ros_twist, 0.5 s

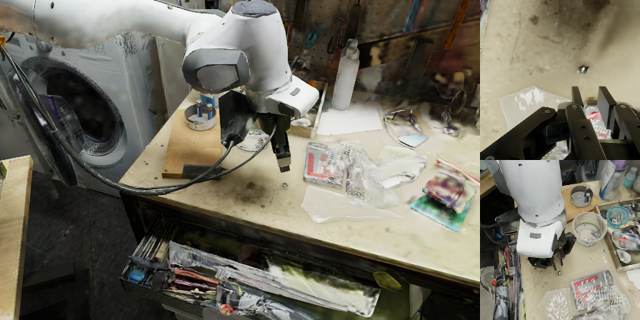R 780 -220 77, 21 -7 -97, 24 97 -2, 21. Camera 505 -723 617, 24 69 -68, 95 -32 1

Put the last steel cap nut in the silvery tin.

twist: {linear: {x: 0.000, y: 0.000, z: 0.001}, angular: {x: 0.01, y: -0.01, z: 0.01}}
gripper: {position: 0.021}
